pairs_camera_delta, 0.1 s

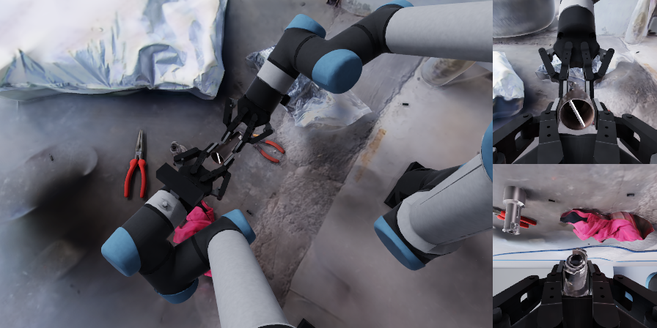R -31 -51 703, -55 78 31, 79 60 -11, 24. L -59 -19 678, 55 -62 55, 79 60 -11, 37. Camera 860, 0 -17 -98

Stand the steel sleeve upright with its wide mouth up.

R: position x=+0 y=+0 z=+0 grip=+26 | L: position x=+0 y=+0 z=+0 rotation rx=-0.1 ry=+0.0 rz=+0.0 grip=-37
